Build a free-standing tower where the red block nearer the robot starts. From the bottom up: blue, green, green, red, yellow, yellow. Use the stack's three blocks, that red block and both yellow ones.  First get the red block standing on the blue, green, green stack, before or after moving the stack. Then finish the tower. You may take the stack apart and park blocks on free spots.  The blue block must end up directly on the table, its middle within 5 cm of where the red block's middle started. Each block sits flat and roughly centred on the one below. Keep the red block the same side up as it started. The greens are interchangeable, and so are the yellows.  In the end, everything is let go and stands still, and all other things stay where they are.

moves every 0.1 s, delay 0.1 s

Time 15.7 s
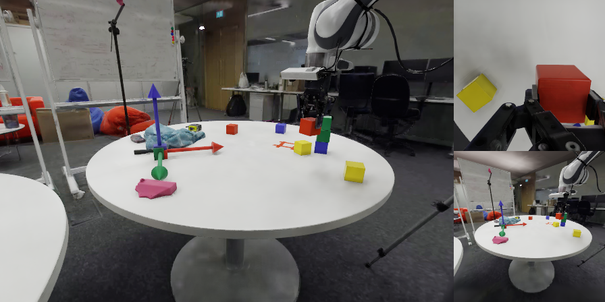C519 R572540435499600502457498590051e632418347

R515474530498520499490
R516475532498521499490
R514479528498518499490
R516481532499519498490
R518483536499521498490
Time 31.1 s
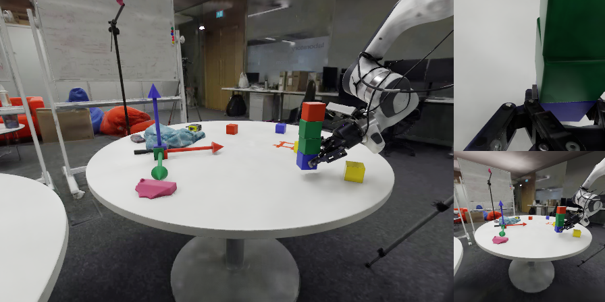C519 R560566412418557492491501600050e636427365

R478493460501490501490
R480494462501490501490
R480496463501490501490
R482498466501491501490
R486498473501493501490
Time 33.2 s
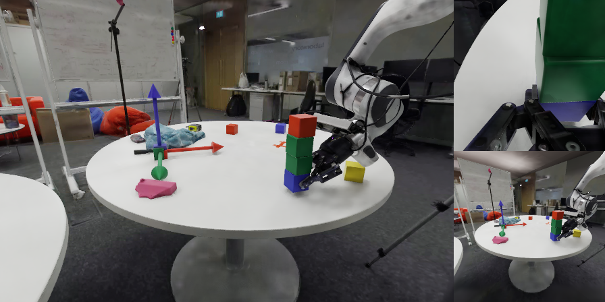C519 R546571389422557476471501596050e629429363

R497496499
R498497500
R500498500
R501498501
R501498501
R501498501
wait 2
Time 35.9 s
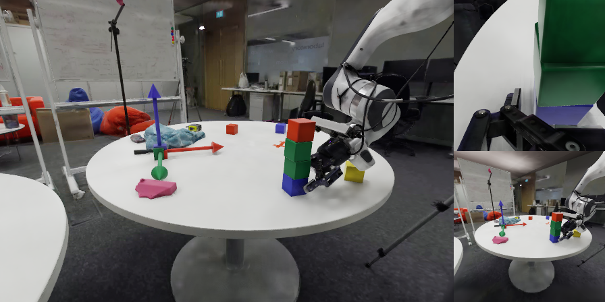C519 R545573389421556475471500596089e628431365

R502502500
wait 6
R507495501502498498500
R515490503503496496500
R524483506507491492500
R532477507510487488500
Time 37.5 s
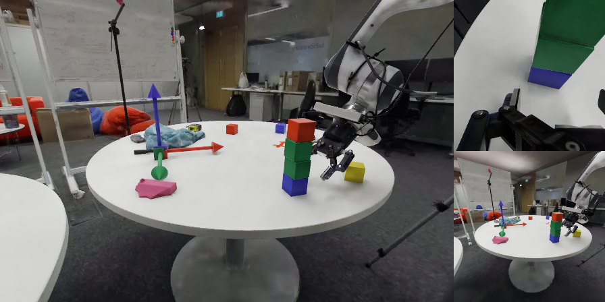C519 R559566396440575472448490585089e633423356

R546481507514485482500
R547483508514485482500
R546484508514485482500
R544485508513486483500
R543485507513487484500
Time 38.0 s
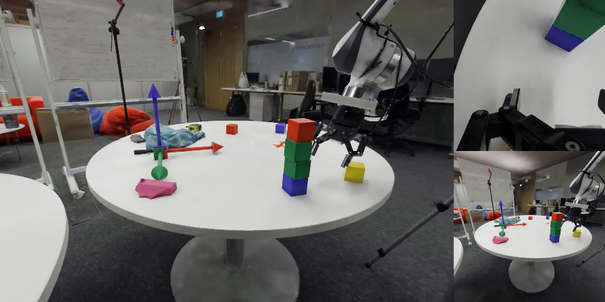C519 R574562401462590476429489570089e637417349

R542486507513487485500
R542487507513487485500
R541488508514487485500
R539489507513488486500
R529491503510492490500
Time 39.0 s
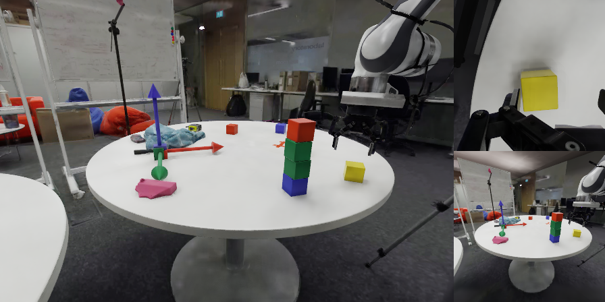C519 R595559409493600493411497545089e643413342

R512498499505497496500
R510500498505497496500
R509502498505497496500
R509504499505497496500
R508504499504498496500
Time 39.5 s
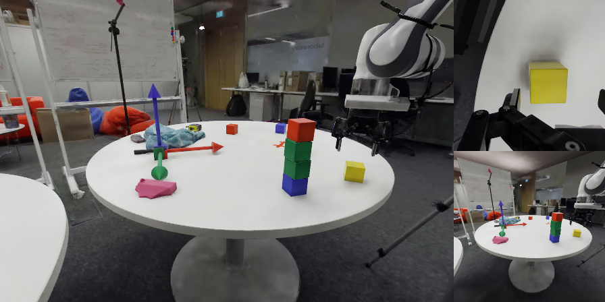C519 R598560409498600497409499541089e643413342

R506502499504499497500
R505501499503500498500
R504501499
R504501499
R504500500
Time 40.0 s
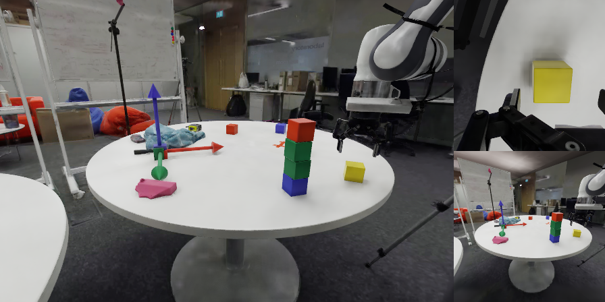C519 R599561409499600498408500540089e643413342

R503500499
hold
hold
hold
R500498500
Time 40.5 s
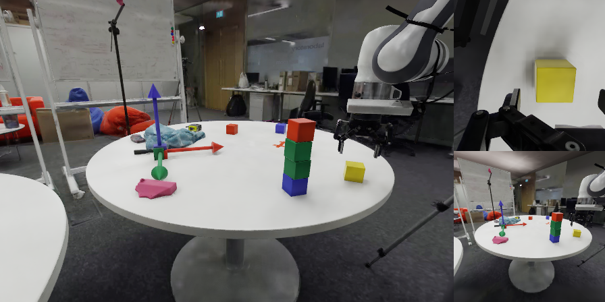C519 R599561409500600500408500540089e643413342

R500498500
R500498500
R500498500
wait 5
R500508500
R500516502500498500500
R499524502
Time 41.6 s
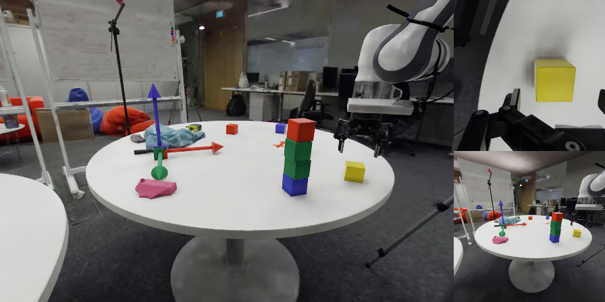C519 R600561409500600500408500540089e643413342

R498531504
R498535504
R496536504
R495528504
R494519504
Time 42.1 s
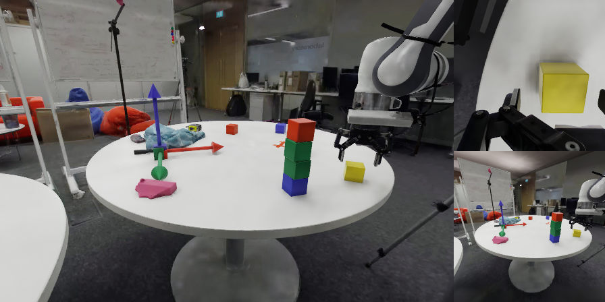C519 R601570409501600501408501539089e639415346

R493512505
R493508506
R493507506499499502460
R493507506499499502460
R494507505499499501460
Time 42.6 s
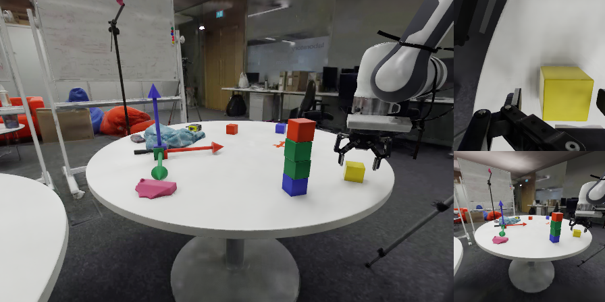C519 R600571409501600501408500539081e638416348

R497506504499500500460
R499504503499500500460
R500502501500500500460
R501500499499500500460
R501500499499500500460
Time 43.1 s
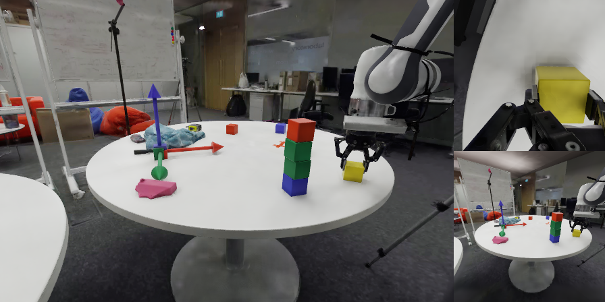C519 R599572410500600500408500538051e636418349

R502500499500500500460
R502500498
R502500498
R502500498
R502500498
R500486497
R499473497
R493452494500497500490
R487432491500494499490
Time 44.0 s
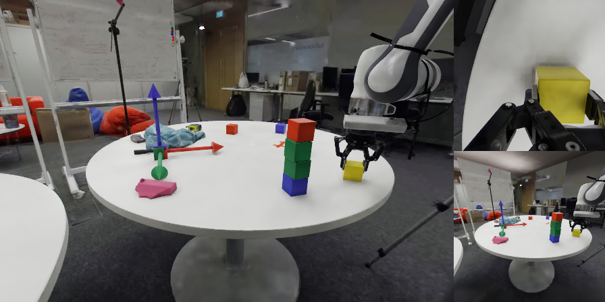C519 R598570410499600500407500538051e639416346

R480419487500487499490
R476413484501482499490
R473416481501478500490
R471420480501475499490
R468426479501474499490
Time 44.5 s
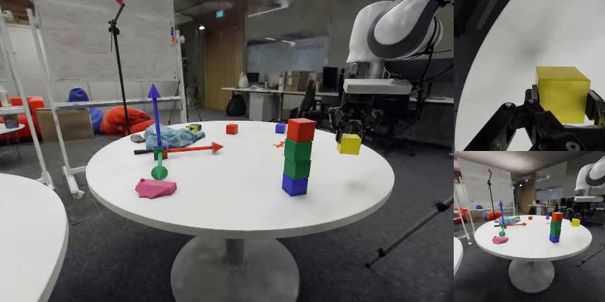C519 R587544406498600499401499517051e648410334

R465430479501473498490
R461436479501473498490
R458440479502473498490
R461451482502477498490
R465460485502480498490
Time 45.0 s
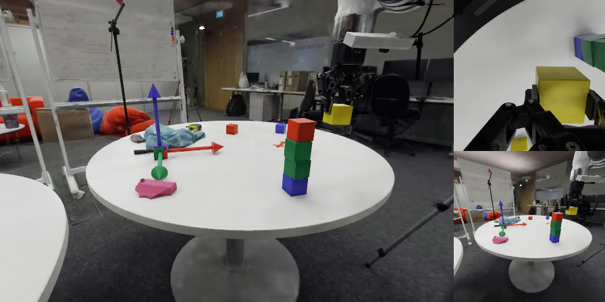C519 R570522397498600499401498483051e653408326

R470469488501486497490
R472475490501491497490
R471482491501495497490
R470487492501497497490
R478491495
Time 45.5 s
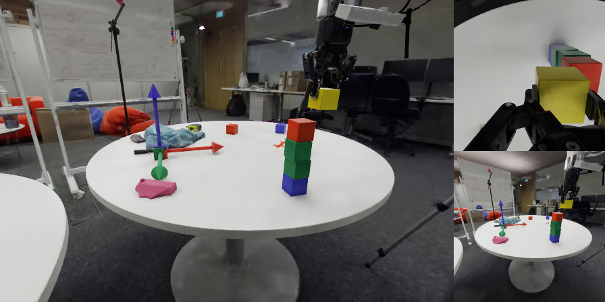C519 R558515391498600499405498470051e651408326

R480495496
R481497497501502498490
R482498496501503498490
R486497497501503498490
R488499498501503498490
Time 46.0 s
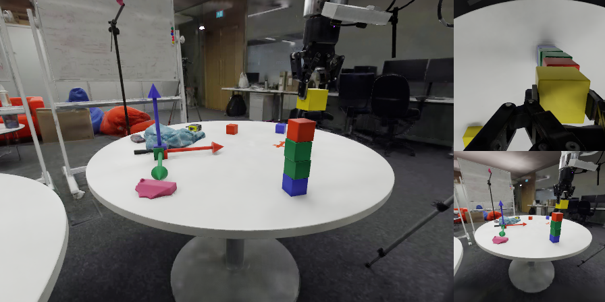C519 R552516389498600499405498468051e647409328

R491500500501503498490
R492501500501503498490
R492501500502503499490
R492501500502503499490
R491501500502503499490
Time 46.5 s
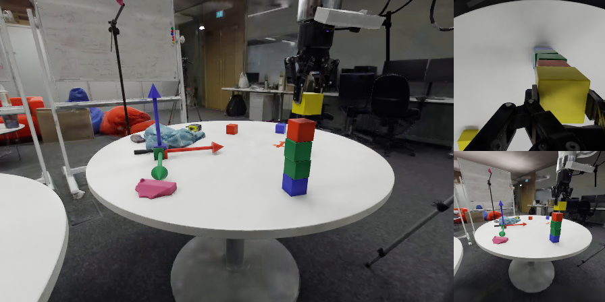C519 R549518388500600498405499468051e644410329

R492500501502503499490
R493498502503502500490
R494496503503502500490
R496495503503503500490
R497494503503503500490
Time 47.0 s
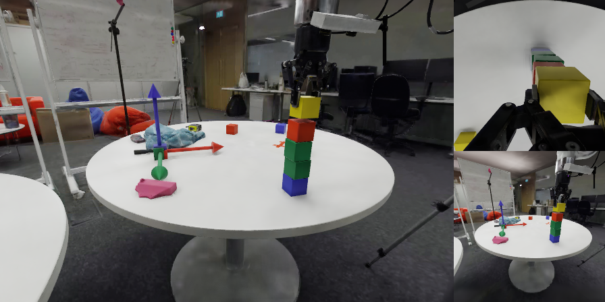C519 R548520387500600497405499468051e643410330

R497494503503503500490
R498494503502502499490
R500496503
R501498503
R503499502
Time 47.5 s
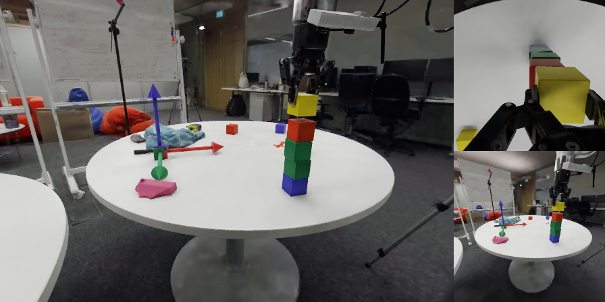C519 R546518388499600500404499471051e643410330

R503500501
R503500500
R502500499
hold
hold
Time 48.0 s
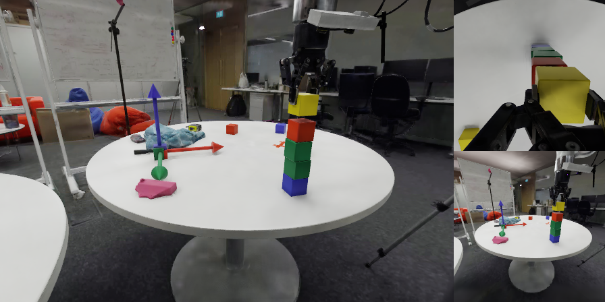C519 R547518388500600500404500471051e643410330

hold
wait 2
R500505502
R501508504
R501512505
R500514505
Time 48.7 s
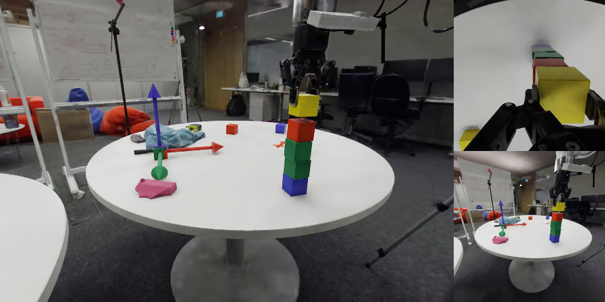C519 R547520389501600499404501471051e642410330

R499511504
R498507503
R498504503502499502538
R498502503502499503538
R498502502502499503538
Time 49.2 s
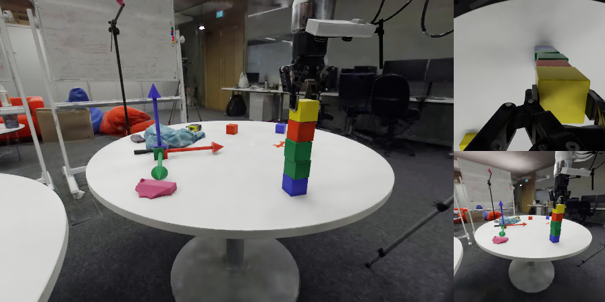C519 R548522389502600499404502471058e641411331

R498502502501499502531
R500503500501499502521
R502503500500499501512
R502502499
R502501499
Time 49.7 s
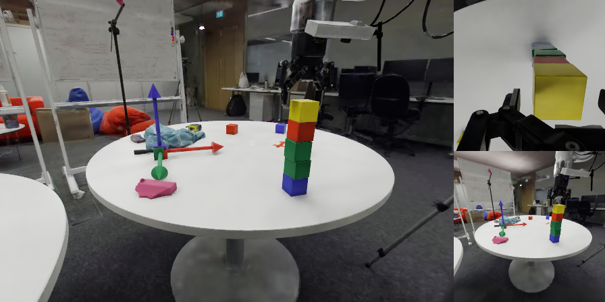C519 R547523390500600500404500471089e641411331

hold
hold
R501498500
R501498500
R501498500
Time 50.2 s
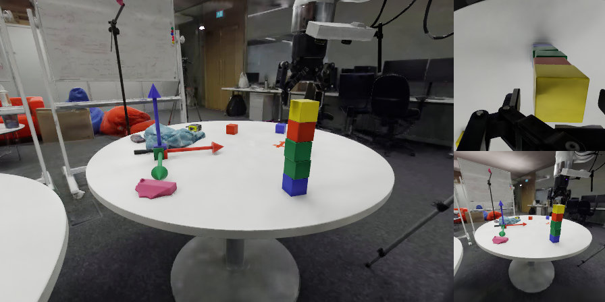C519 R547523390500600500404500470089e641411331

R501498499
R501485502
R501473505
R504463520
R507458533
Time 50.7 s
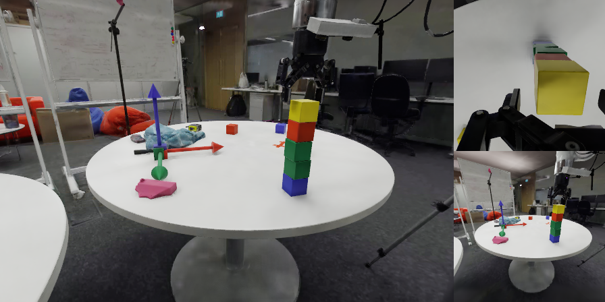C519 R547518392499600501404499470089e642410331

R510469544
R511483548
R510494547
R503501533498500498500
R501508532498500498500
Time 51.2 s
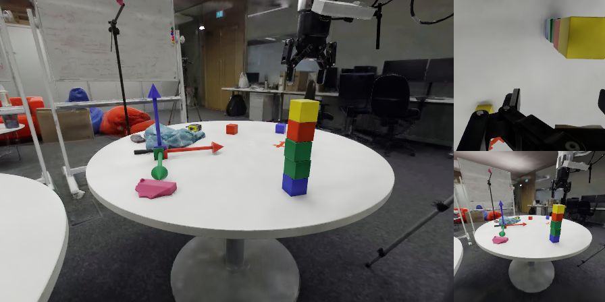C519 R554509408498600502404499471089e643410333

R501513534497499498500
R504515541497499498500
R502513533497499498500
R502516534
R501518534
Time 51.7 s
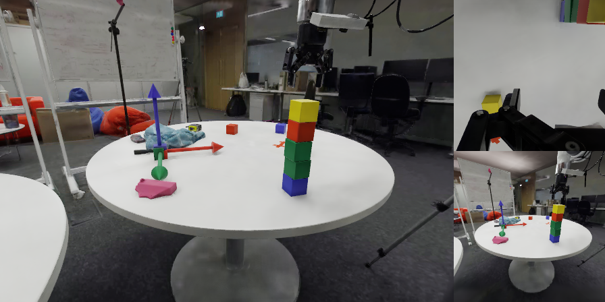C519 R558513420500600502405501470089e640413338

R503521539498499500500
R500517531
R500520533
R500523534
R502527539498499501500
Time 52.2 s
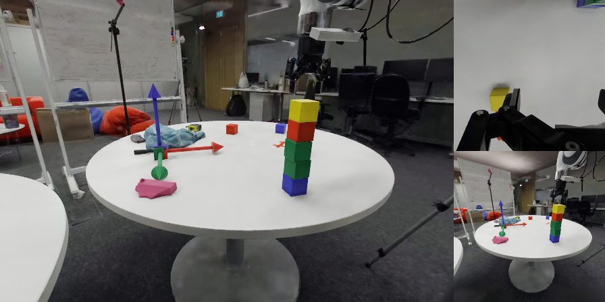C519 R562519431501600501405501468089e637416344

R500522531
R500525532
R500527533499499501500
R502530537
R500525530
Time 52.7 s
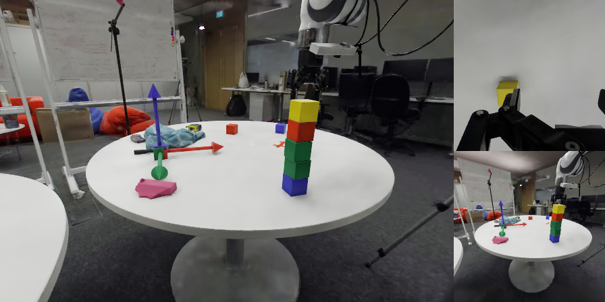C519 R567527442501600501406501467089e633420351

R501527531498499501500
R502529532
R503532534
R504535535499499501500
R504536535
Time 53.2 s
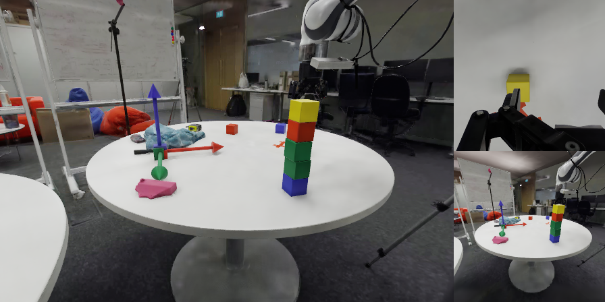C519 R572537453501600500406501466089e631425358

R503535532
R502534530499499501500
R502534528
R501533528
R498525521
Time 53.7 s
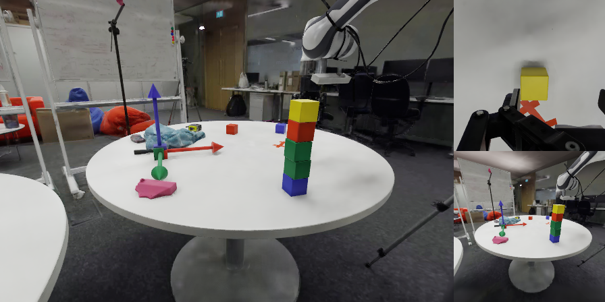C519 R577547462501600500407501464089e629431366

R497524519
R496523517
R496523516
R496519513
R495518512
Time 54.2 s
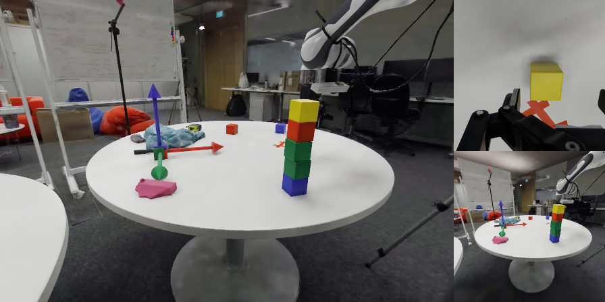C519 R579554466501600500407501464089e628436370

R494517510
R494516509
R494516509
R494516508
R494516508
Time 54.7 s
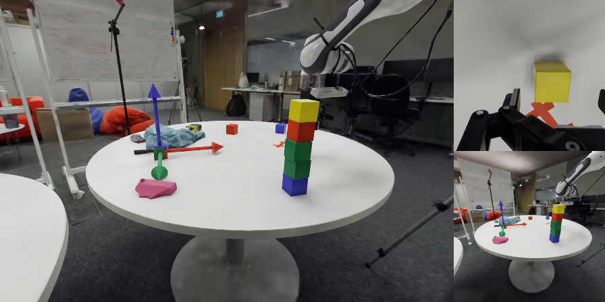C519 R580557468501600500407501464089e627438372

R494515508
R494512507
R493510506
R492508505
R492507504
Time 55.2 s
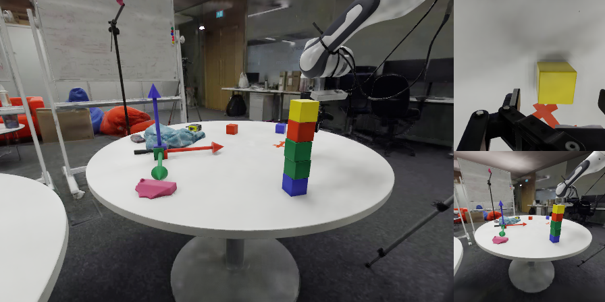C519 R580560469501600500407501464089e627440373

R492507504
R492507504
R494507503
R495505502
R497503501
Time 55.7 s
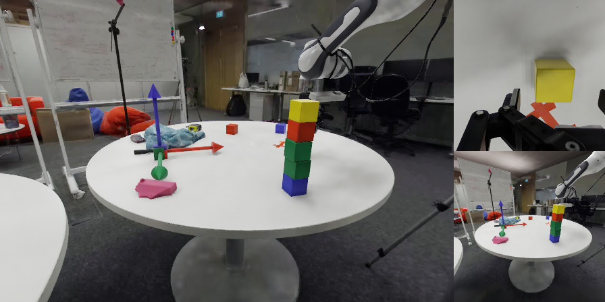C519 R579561470500600500407500464089e626441374

hold
hold
R500498498
R501498498
R501498497
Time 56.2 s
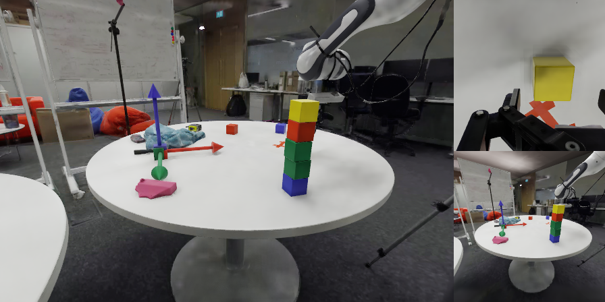C519 R578562470500600500407500464089e625443375

R502498498
R502499498
R502499498
R502499498
R502498498
R502498498
R501498499
R501498499
R501506499
R501514499
R501522499
R501529500
R500533501
R499533504
R498525505
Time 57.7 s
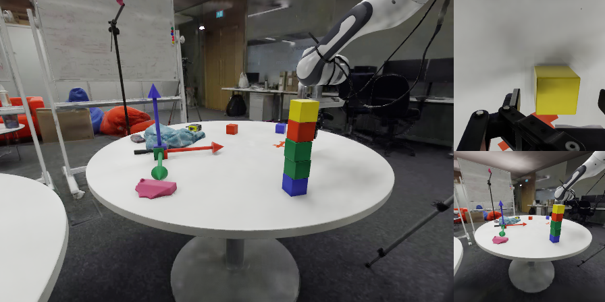C519 R580568469501600498406500465089e625445376

R497517505
R496510506503499501500
R495507506503499501500
R496506506502499501460
R496507506502499501460
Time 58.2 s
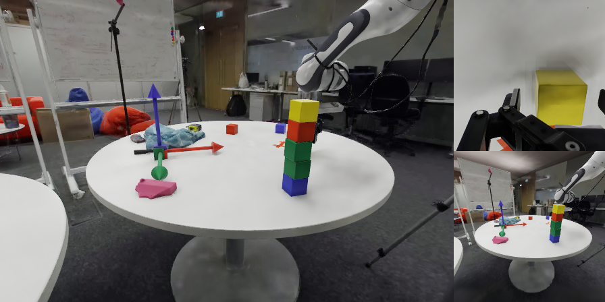C519 R579571469501600498407500464087e624447377

R497507505502499501460
R498506504501500501460
R498504502501500501460
R498501501500500501460
R498500501500500501460
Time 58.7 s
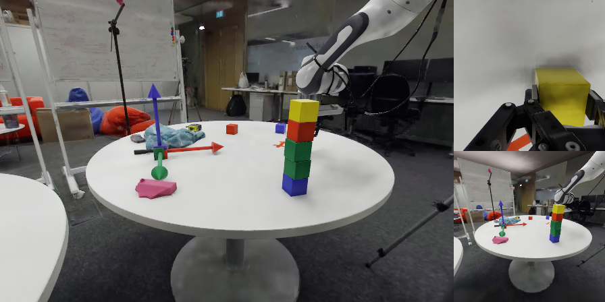C519 R579573470501600500407501464051e624447377

R499500500500500500460
R499500500500500500460
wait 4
R496487496
R492474492
R484455481
R479438470
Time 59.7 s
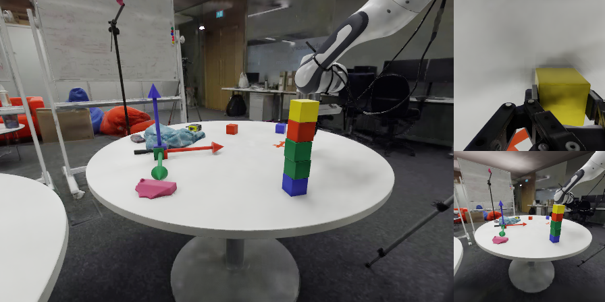C519 R576570470499600501407500463051e623445375

R476428457498502499490
R487443461498503498490
R491445457498503497490
R493447453499504497490
R490442448499504496490
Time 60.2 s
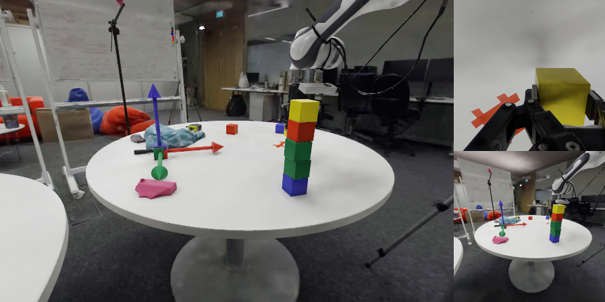C519 R564550460497600500407497463051e624436366

R488437442499504496490
R489435439500503495490
R491436438500503495490
R493439437500503495490
R495442436500504496490
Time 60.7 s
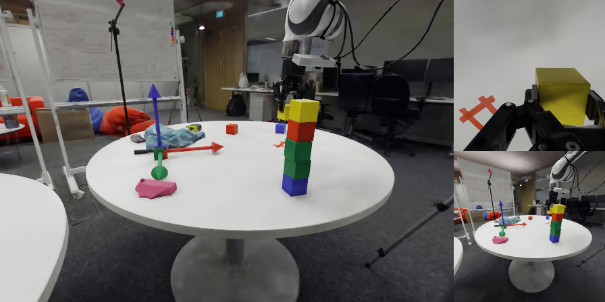C519 R552528442497600499407497464051e627425354

R496444435501504496490
R498448432501504496490
R500450430501504496490
R505459435501504496490
R510466442501503496490
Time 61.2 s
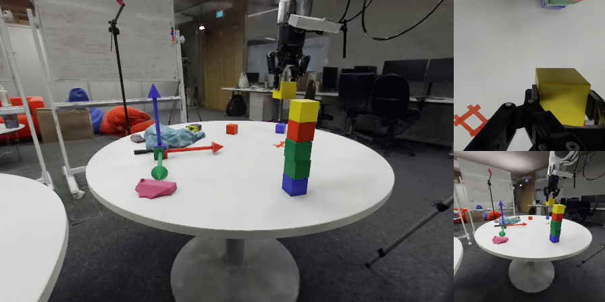C519 R542509420496600499406496466051e632417343

R515479460501503495490
R518485465502503495490
R518488467502503496490
R518490462502503496490
R519490458502503496490
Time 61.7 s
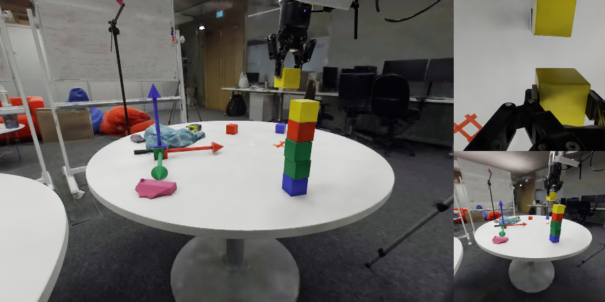C519 R541503406497600498406496467051e637413336

R520492467502503496490
R522495470502503496490
R523498474502503496490
R523500475502503496490
R522500480503503497490
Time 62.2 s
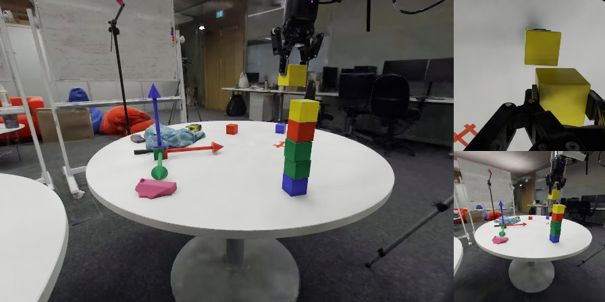C519 R542502396497600497405497468051e641411332

R521502483503503497490
R519504487503502497490
R518505490503502498490
R516506491504502498490
R516506491504502498490
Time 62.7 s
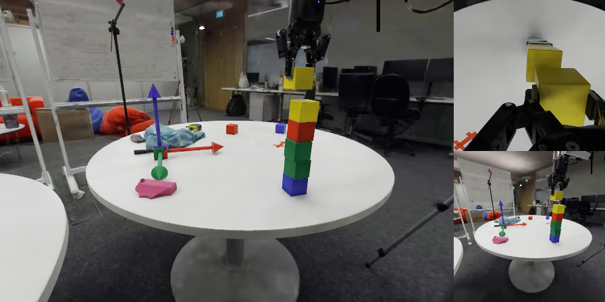C519 R544504392499600497405498468051e643410330

R516505491504502498490
R515504492504502499490
R515501494504502499490
R514499495504503499490
R514498496503503498490
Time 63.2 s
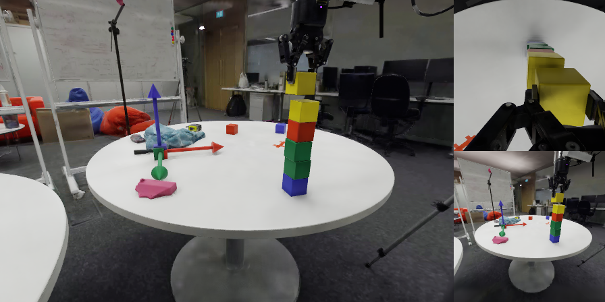C519 R545507390499600497405498468051e644410329

R513498497503502498490
R512498497503502498490
R512498497503502498490
R511498497503502499490
R508498498
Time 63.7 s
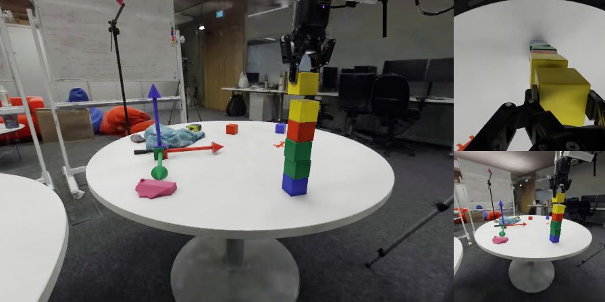C519 R547506390500600499405500469051e645409328

R505498499
R502499501
hold
R499501502
R498502502
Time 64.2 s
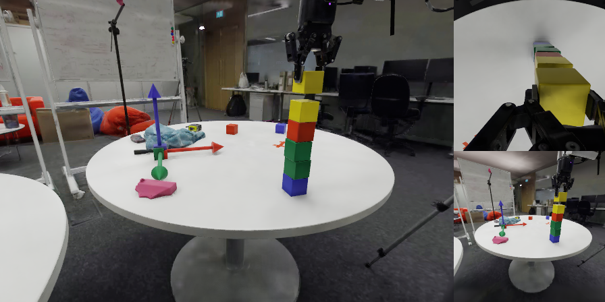C519 R549506389500600500405500470051e647409327

R498501501
R498501501
R498501501
R498501501
R498501501
R498501501
R497505501
R495509501
R495513500
R496515500
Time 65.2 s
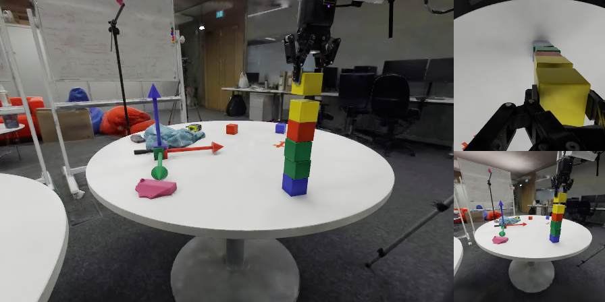C519 R548508389500600500405500470051e647409327

R497511500
R499507500
R500503499500500500538
R500501499500500500538
R500501499500500500538
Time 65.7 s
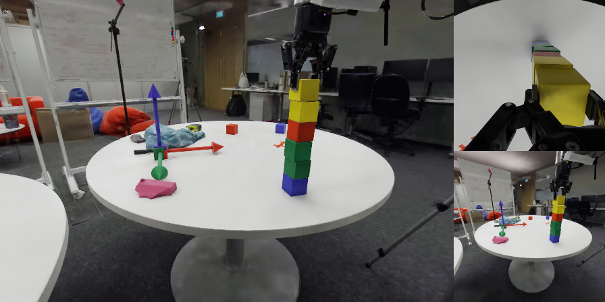C519 R547510389500600500405500470058e645409328

R501501499500500500531
R501501499500500500521
R501501499500500500512
hold
hold
